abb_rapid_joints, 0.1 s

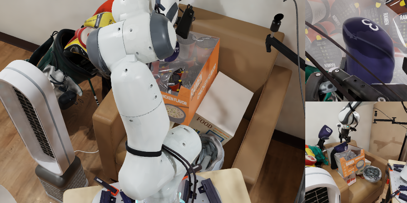R joints 33 25 -46 -114 26 137 -95, 622 -112 272, 14 0 -99, -91 39 -13, 87. Camera -453 88 1306, 61 -9 -79, -14 -99 0
MoveAbsJ [32.9,25.0,-46.1,-114.5,25.6,137.4,-95.0], vmax, fine, tool0;
g_MoveTo 87.1;

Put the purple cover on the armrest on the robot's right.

MoveAbsJ [30.2,28.2,-43.8,-112.7,27.9,138.9,-97.7], vmax, fine, tool0;
g_MoveTo 87.2;
